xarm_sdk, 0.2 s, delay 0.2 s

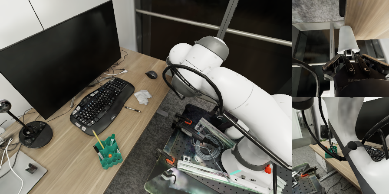R 539 -513 116, 11 -80 -59, 99 9 6, 28. Camera 235 444 837, 36 -55 -76, -84 -54 0
arm.set_servo_cartesian([538.6, -512.7, 116.3, 173.8, 53.4, 90.1])
arm.set_gripper_position(271)

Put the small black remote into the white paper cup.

arm.set_servo_cartesian([540.2, -513.4, 116.5, 173.9, 53.1, 90.3])
arm.set_gripper_position(0)
